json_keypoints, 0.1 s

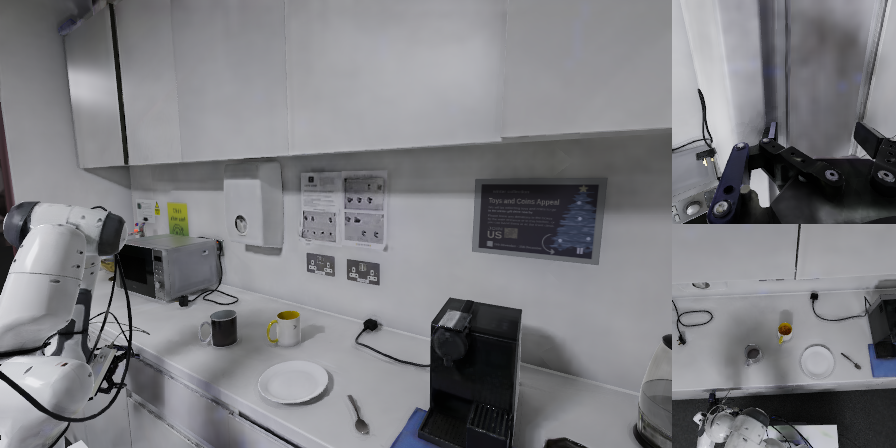R 345 413 -85, 84 3 -54, -54 -2 -84, 88. Camera -102 -773 562, 80 58 -14, 58 -81 -1
{"arm": {"points": [244.5, 408.3, -19.5, 374.5, 413.8, -39.2, 315.9, 411.2, -130.1]}}

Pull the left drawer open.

{"arm": {"points": [263.6, 411.7, -36.2, 393.4, 416.5, -56.9, 334.3, 414.4, -147.1]}}
